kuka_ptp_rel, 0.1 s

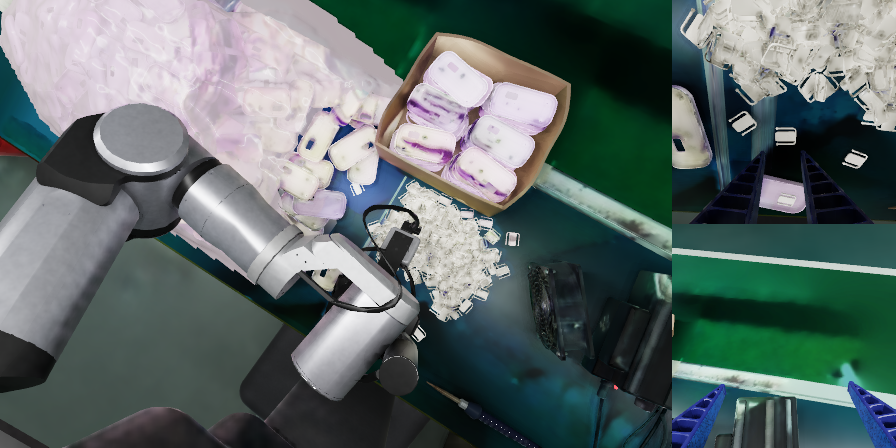R joints 1 -48 -13 -127 -50 60 -85, 442 -322 244, 80 20 -57, 26 -97 2, 103. L joints -55 33 -77 -115 51 87 -15, 190 40 35, 0 -1 -100, 18 -98 1, 32. Camera 318 46 754, -10 17 -98, 57 -80 -19

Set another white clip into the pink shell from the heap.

L: PTP_REL {A1 0.14, A2 -0.11, A3 -0.21, A4 0.26, A5 -0.28, A6 -0.19, A7 0.04}
L: GRIP(31.2)
